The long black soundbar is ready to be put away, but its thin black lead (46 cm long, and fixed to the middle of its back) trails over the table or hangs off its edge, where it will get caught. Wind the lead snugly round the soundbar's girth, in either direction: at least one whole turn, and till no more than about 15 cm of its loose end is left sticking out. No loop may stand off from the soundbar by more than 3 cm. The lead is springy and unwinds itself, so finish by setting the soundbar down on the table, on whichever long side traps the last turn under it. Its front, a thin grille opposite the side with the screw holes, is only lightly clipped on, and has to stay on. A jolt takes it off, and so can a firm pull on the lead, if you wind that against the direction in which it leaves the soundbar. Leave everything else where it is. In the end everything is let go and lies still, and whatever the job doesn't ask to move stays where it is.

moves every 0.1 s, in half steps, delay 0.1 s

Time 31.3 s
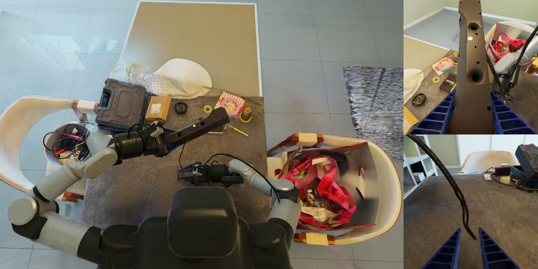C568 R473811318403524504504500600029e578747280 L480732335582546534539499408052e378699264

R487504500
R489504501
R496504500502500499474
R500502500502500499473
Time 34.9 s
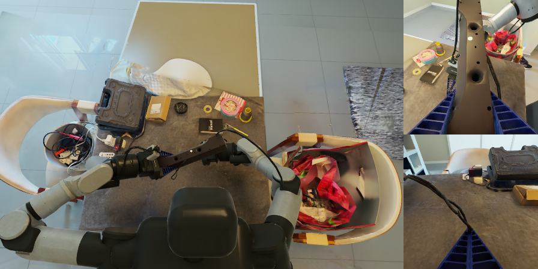C568 R484801343405530510510499600003e577737289 L476746316585547524530494405052e373697251

R517486525 L494520476
R515486521501502497498 L493522474498504501490
R516486523 L493522474
R516486523501502497498 L493522474496504502490
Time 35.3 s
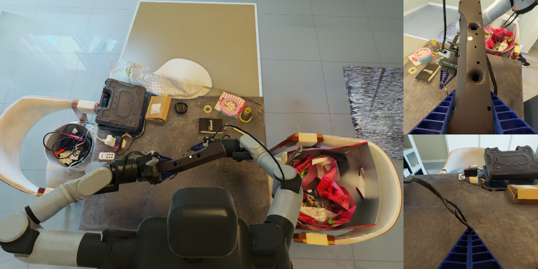C568 R488799348406532511511499599003e577734291 L475750311585547522528495404052e373697249

R515484524 L494522476499504503490
R515484524501504497498 L496524475499504503490
R513482525 L496524475499504503490
R512482523501502497498 L494524476501506502490
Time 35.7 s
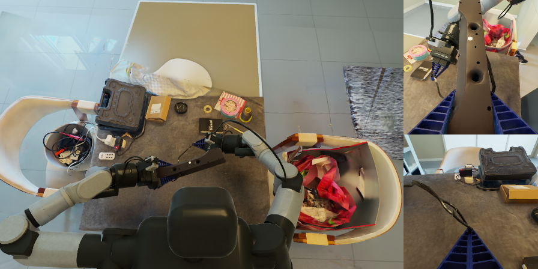C568 R491796352407533513513498599003e578732292 L475754307585548520526495403052e373697247

R513482525 L494524476
R515482524501502497498 L494524476498504501490
R515484524501504497498 L496522475498506501490
R512484523 L496522475
